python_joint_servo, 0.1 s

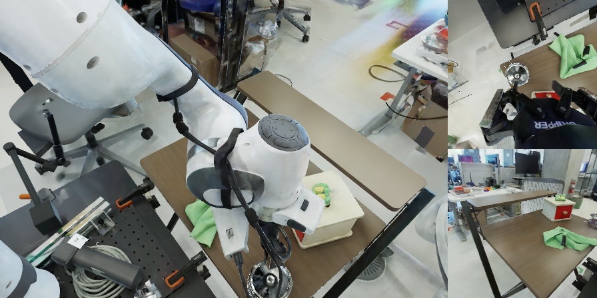R joints 8 13 -31 -136 13 147 -14, 465 -205 161, 1 1 -100, 34 94 1, 88. Camera 224 -409 806, 38 54 -75, 82 -57 0
arm.servo_j([0.134, 0.221, -0.540, -2.372, 0.229, 2.568, -0.243])
arm.gripper.move(0.088)

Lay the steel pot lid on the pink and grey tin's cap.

arm.servo_j([0.170, 0.188, -0.558, -2.400, 0.167, 2.560, -0.162])
